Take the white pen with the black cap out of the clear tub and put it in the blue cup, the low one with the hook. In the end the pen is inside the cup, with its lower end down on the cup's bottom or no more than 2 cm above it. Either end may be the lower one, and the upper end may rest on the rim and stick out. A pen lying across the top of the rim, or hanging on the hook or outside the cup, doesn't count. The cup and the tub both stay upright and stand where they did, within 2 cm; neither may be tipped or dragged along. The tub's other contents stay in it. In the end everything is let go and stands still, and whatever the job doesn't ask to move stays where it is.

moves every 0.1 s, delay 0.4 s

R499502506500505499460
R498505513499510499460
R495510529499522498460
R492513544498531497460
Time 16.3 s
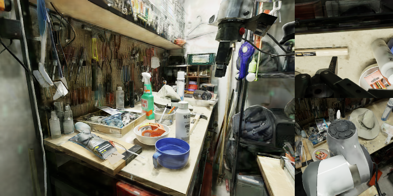C511 R560508373489599507446500416088e664432297

R487516562497540496464
R482519574496545495474
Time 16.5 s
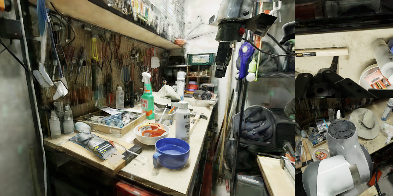C511 R560509373489599507445500417081e664432297

R475520582495547496483
R470521585494546498492
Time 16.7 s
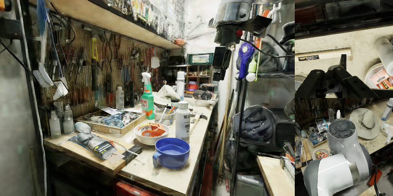C511 R560510375490599507437499423062e661430298

R463521586493543501500
R459519585493540503500
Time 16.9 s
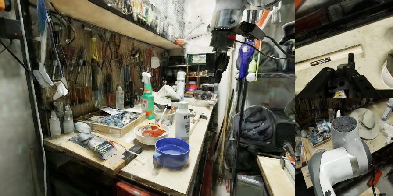C511 R559512383492599507422498437044e653426300

R456517584493537504500
R454515584494535505500
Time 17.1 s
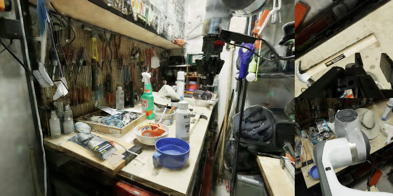C511 R557515394495600507410499457031e643422306

R452515583494533506500
R450515582494531506500
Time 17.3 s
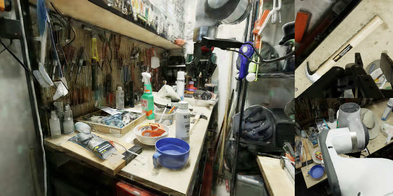C511 R553518405496600505403497477031e632419315

R452519575494528505500
R454522569494525504500
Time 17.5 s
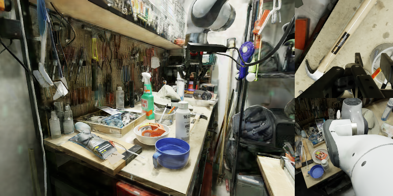C511 R547521416494600503400495495031e622419325

R464524551495518502500
R474524536495512501500
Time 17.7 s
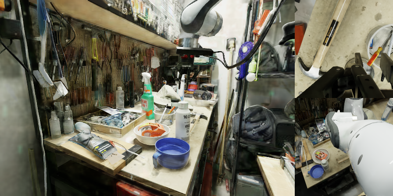C511 R541523427492600502401492512031e614420334

R485515521496507501500
R492505512497505501500
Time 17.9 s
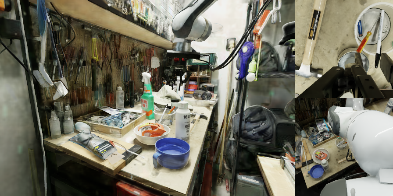C511 R534526437489599501404490525031e607424343

R496497506498503501500
R498493503498503501500
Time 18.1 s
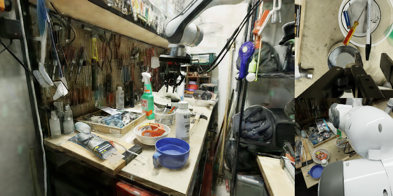C511 R529530445489599500406489534031e601427350

R499493501498502501500
R500494500498502501500
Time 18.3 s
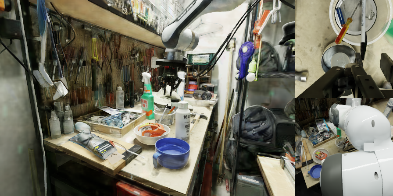C511 R527534447489599499407490536031e598430354

R501496500
R501498500
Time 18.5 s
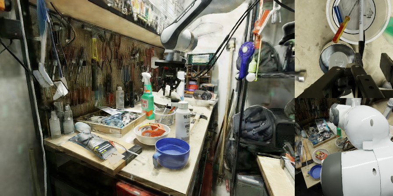C511 R526534449489599500408490537031e598431355

hold
hold
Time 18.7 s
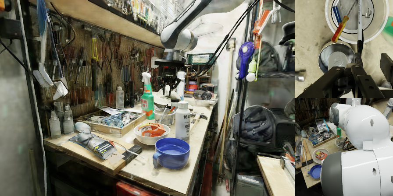C511 R526533449488599499408490538031e598431355

hold
hold
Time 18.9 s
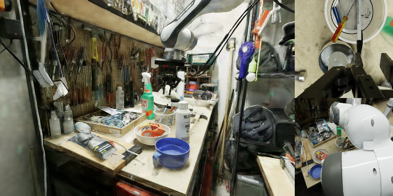C511 R526533449488599498408490538031e598431355

R499508499
R498515499
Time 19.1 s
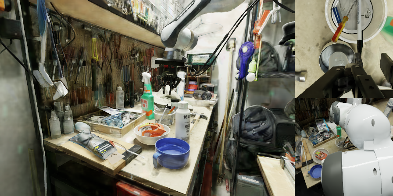C511 R526532449488599498408490539031e598431355

R498531499
R497544499
R496547500
R496545500
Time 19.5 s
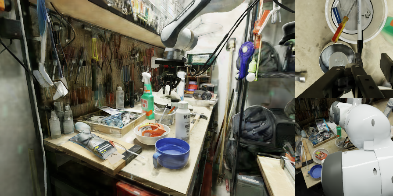C511 R526533449488599497408490539031e597431355

R496534500
R497525500502498502500
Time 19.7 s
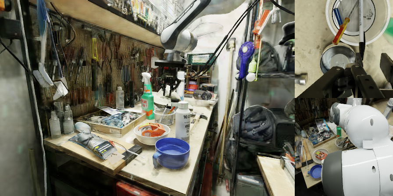C511 R526536448489599497409491539031e597432356

R497513500502498502500
R498506500503498502500
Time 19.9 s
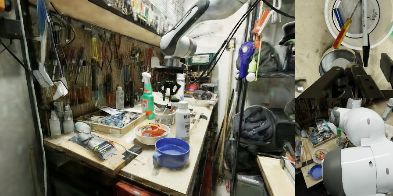C511 R526544448489599496409492540031e595434358

R498502500503497502500
R498501500503497502500
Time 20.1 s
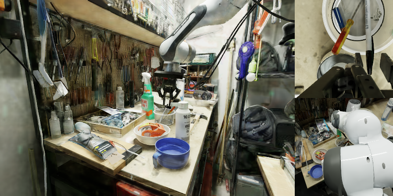C511 R526549448489599496409492541031e594435360

R498502499502497501500
R499502499502497501500
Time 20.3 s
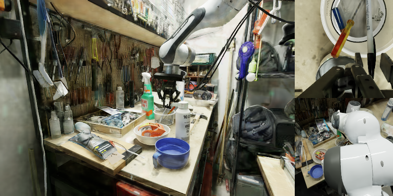C511 R526551448489599496409492541031e593436360

R499502499502497501500
hold
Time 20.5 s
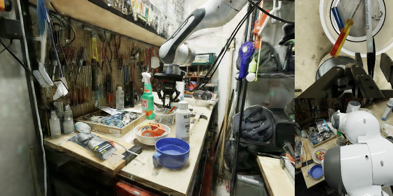C511 R526551449489599496409492541031e593436360

hold
R501498498
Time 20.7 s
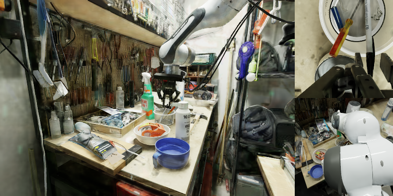C511 R526551449489599496409491541031e593436360

R501497498
R501498498
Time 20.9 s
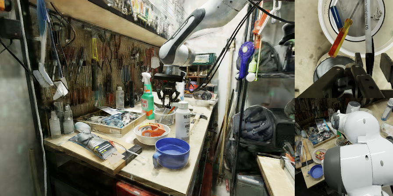C511 R525552449488599497409490539031e593436360

R500498499
hold
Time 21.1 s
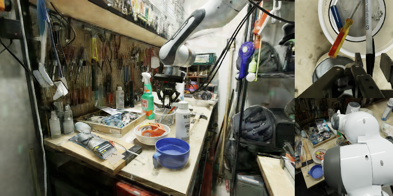C511 R525552449488599498408490539031e593436360

hold
hold
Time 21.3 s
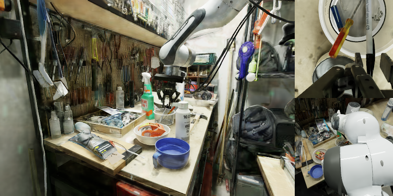C511 R525552449488599498408490538031e593436360

hold
hold
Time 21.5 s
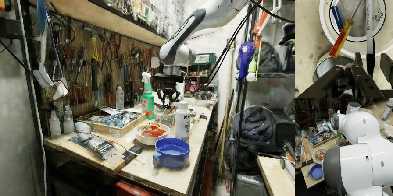C511 R525552449488599498408490538031e593436360

R500500499500500500469
R500500499500500500469
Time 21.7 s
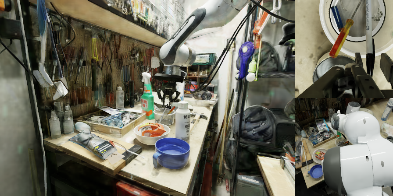C511 R525551449488599498408490538031e593436360

R500500500500500500472
R500500500500501500482
R500500500500501500491
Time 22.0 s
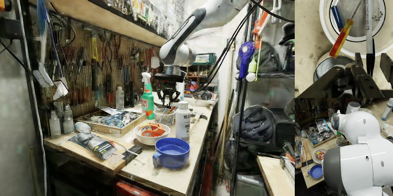C511 R525551449488599498408490538030e593436360

R500500500500500500491
R500500500500500500491
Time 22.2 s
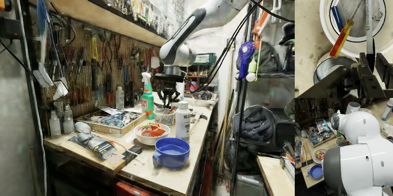C511 R525551448488599498408490538010e593436360

hold
hold
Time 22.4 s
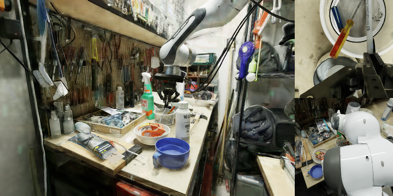C511 R525551448488599498408490538009e593436360

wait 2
R501493501
R501486502
R502472503
R503460504
R510442507
R516428511499501499500
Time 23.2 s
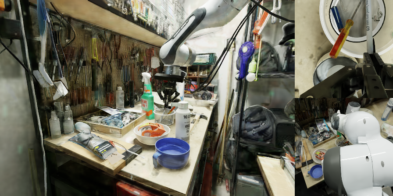C511 R525551448488599498408489538009e593435359

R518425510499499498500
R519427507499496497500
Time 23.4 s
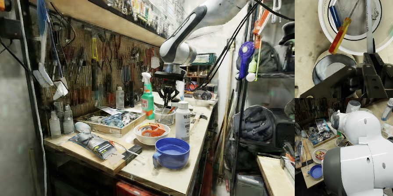C511 R525548449487599499408488538007e594434358

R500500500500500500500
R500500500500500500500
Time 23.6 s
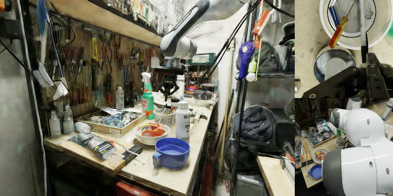C511 R525540449486599499408487538000e596432356

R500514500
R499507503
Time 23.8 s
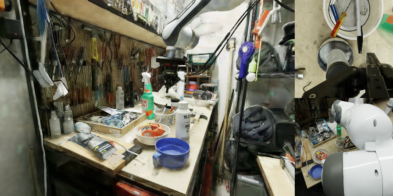C511 R527528450485599498409487538000e599430354

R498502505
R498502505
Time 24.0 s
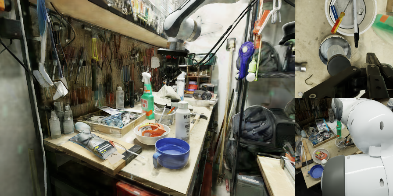C511 R527522450484599499409485538000e601428352

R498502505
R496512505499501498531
